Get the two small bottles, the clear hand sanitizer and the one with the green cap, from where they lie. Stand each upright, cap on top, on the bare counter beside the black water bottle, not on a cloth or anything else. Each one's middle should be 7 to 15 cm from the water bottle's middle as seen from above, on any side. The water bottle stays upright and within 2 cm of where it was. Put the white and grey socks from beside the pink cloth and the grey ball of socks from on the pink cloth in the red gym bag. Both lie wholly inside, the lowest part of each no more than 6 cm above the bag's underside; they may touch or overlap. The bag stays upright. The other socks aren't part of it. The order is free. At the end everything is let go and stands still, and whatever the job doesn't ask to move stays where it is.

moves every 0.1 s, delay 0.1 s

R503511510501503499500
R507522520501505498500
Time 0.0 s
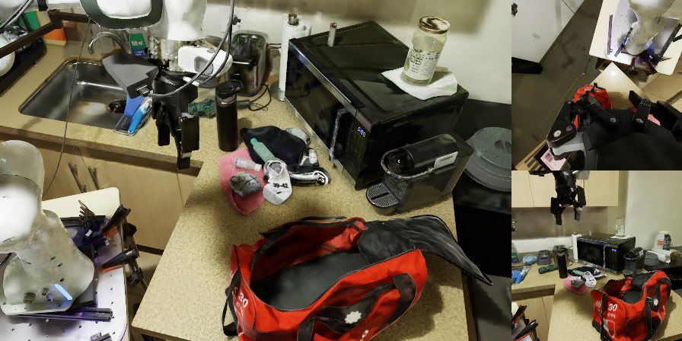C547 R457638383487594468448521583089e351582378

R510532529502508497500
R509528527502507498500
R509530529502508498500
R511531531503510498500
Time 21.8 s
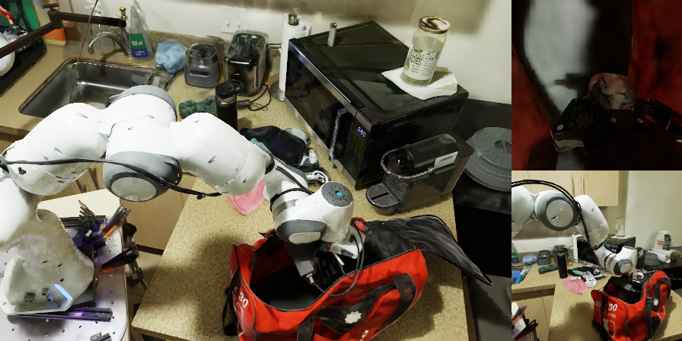C547 R539761397499600502466497594072e447624383

R505494495497498498490
R504494494497498499490
R503495495497498499490
R502495497
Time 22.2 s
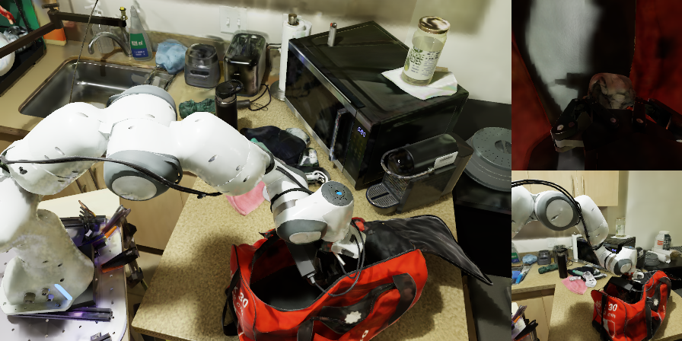C547 R540761396500600501465499594072e447624383

R500496498
R499496499
R498497499
R498497499
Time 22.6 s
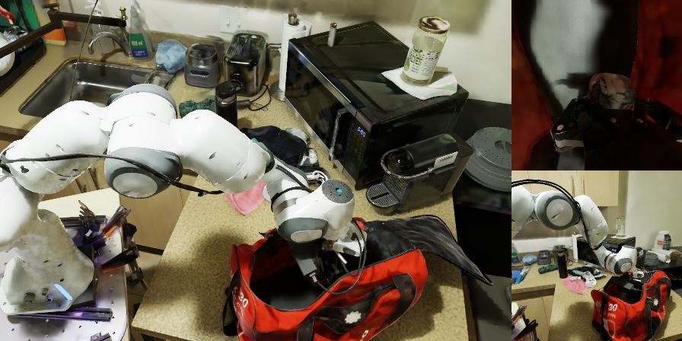C547 R541761396500600499464501593072e447624384

R497498500
R497499500
R496500500
R496500500
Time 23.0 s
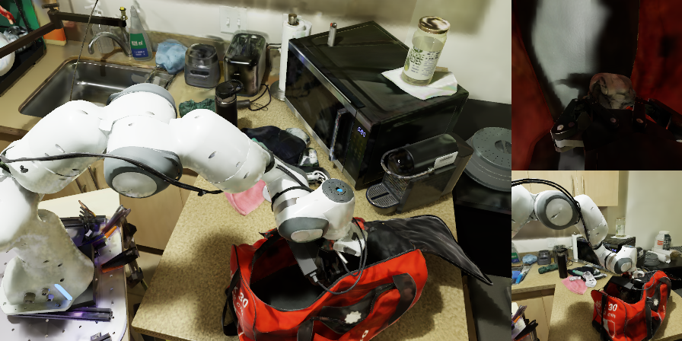C547 R541760396501600499465501593072e447623384

R496500500
R497500500
R498499500
hold
R499499500500500500518
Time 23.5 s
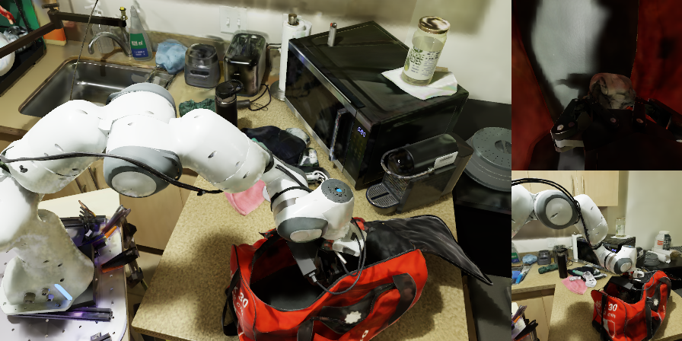C547 R540760396500600499464501593072e446623384

R499500500500500500518
R500500500500500500518
R500500500500500500511
hold
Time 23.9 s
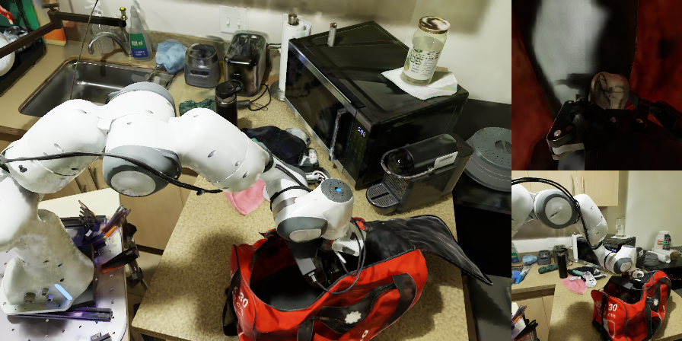C547 R540760396500600499464501593089e446623384

hold
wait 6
R500489500
R500478500
R500454500
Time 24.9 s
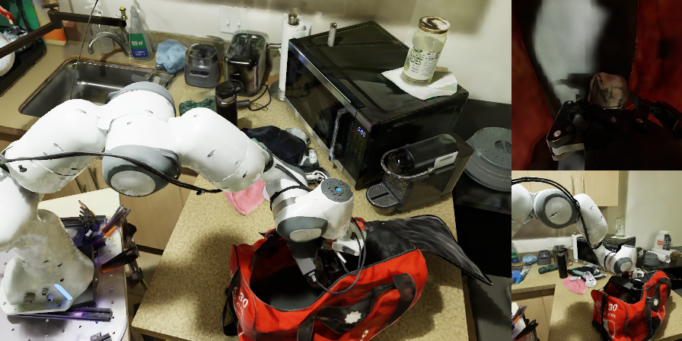C547 R540759396501600499464501593089e445621384

R498434500
R497420501501496500500
R494414503501492500500
R491420507500484499500
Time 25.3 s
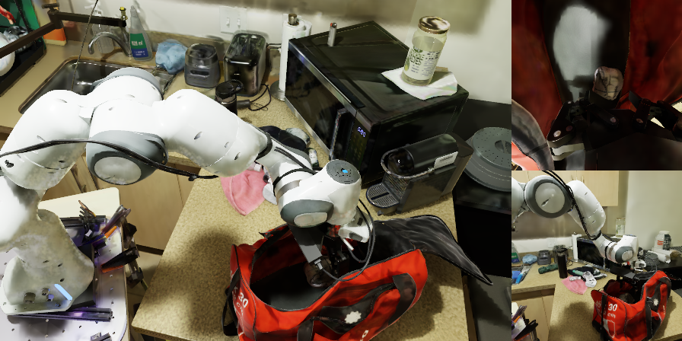C547 R542739395502600498462503592089e439612384

R489428510500478498500
R485447521499474497500
R481462530499473497500
R478483539498475497500
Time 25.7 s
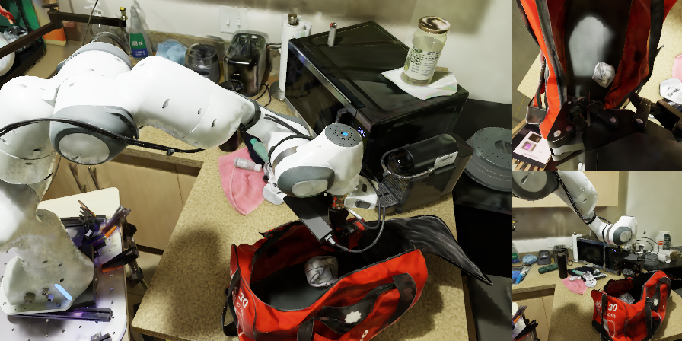C547 R540719399506600497442505581089e431602384

R478498545498477497500
R481506545499479496500
R483511546499479495500
R485511546499478495500
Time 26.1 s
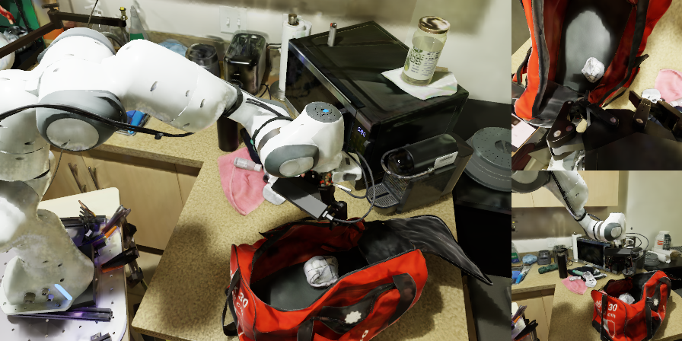C547 R533719412508600497426508566089e427598387

R487509541499480495500
R488508542500480495500
R488508543500479495500
R490507538500481495500
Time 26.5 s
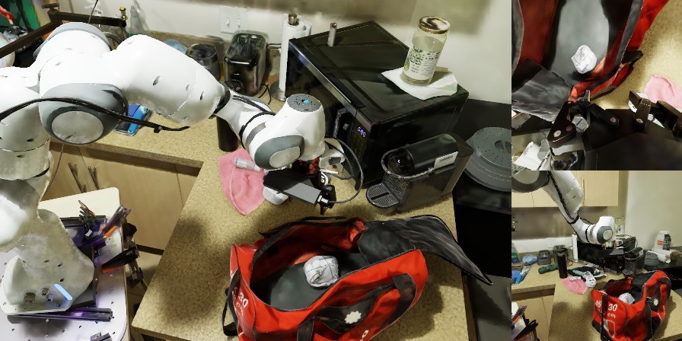C547 R529723424512599497414511550089e426598390

R489508540500481495500
R489508542500481495500
R489508543500481495500
R488509546500481495500
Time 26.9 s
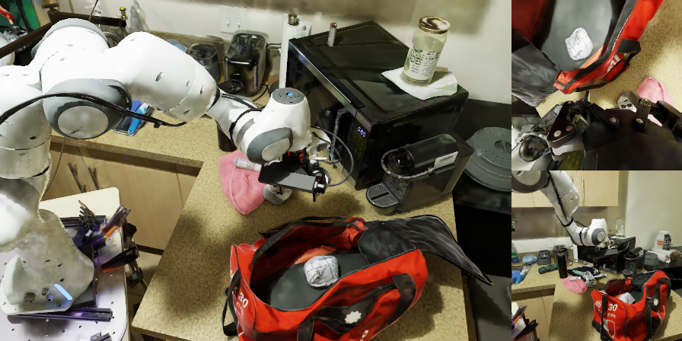C547 R524725435515599498407515533089e425597393

R488510547500482495500
R488512549500482495500
R493510538501486496500
R493512539501486497500
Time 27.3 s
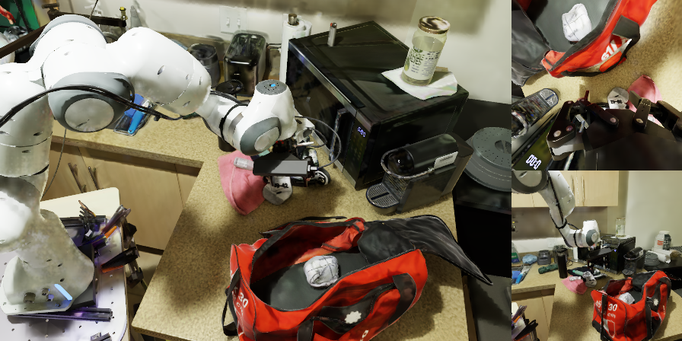C547 R518728447519598499403519516089e425598396

R494513541501486497500
R493515547501484497500
R494514543502487497500
R494514545502487497500
